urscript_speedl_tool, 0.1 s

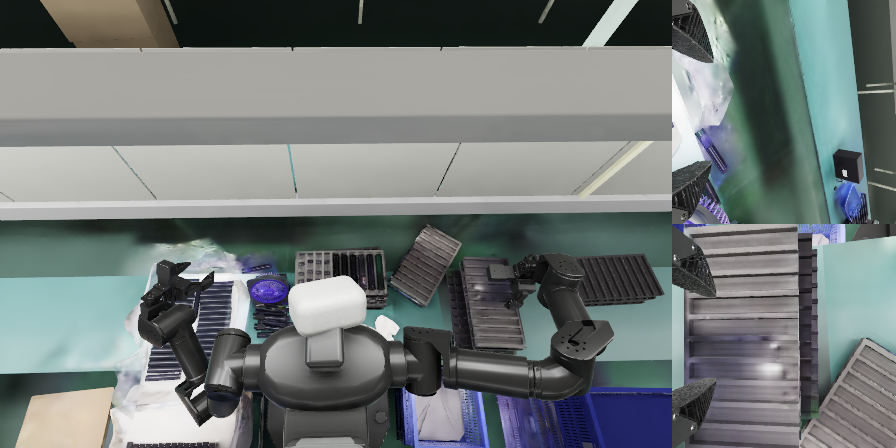R 599 1191 359, 0 100 0, 4 0 100, 81. L -465 1195 456, 29 58 76, 94 -1 -35, 92. Camera 1440, 1 88 47, 100 -1 0

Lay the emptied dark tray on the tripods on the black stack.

speedl(in_tool([0.006, -0.002, 0.008, 0.00, 0.00, 0.00]), a=5) # right
rq_move(31) # right
speedl(in_tool([0.000, 0.000, 0.000, 0.00, 0.00, 0.00]), a=5) # left
rq_move(0) # left
